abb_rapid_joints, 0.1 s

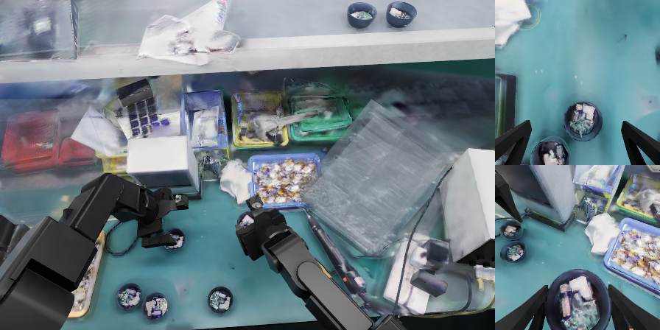R joints -12 10 38 -85 -16 -7 37, 454 -15 159, 69 38 -61, 48 -88 0, 61. L joints 45 -22 -47 42 -7 -69 -8, 484 177 100, 2 -44 -90, -100 -2 -1, 92. Camera 111 13 940, 54 -4 -84, -7 -100 0
T_ROB_R: MoveAbsJ [-12.4,10.0,38.1,-85.3,-15.9,-7.5,36.8], vmax, fine, tool0;
T_ROB_R: g_MoveTo 60.6;
T_ROB_L: MoveAbsJ [45.0,-21.5,-47.4,42.3,-6.8,-68.5,-8.5], vmax, fine, tool0;
T_ROB_L: g_MoveTo 92.0;

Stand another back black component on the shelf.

T_ROB_R: MoveAbsJ [-16.3,10.8,34.4,-91.7,-16.3,-10.7,44.9], vmax, fine, tool0;
T_ROB_R: g_MoveTo 47.5;
T_ROB_L: MoveAbsJ [48.2,-23.0,-55.4,40.3,-13.9,-69.2,4.2], vmax, fine, tool0;
T_ROB_L: g_MoveTo 91.7;
